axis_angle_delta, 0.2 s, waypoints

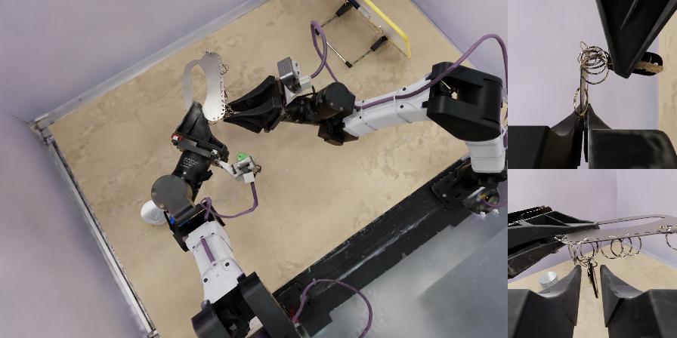R 411 142 215, 49 80 35, 87 -47 -14, 22. L 437 194 242, 57 -82 5, -1 -7 -100, 2. Camera 159 252 809, 20 -14 -97, -55 -83 0

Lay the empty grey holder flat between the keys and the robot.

right position: -0.1 -0.1 0.4; rotation: 0.63 -0.78 0.00 1.2; gripper: 2.2
left position: -0.1 -0.2 -0.1; rotation: 0.08 0.28 -0.96 0.7; gripper: 0.0
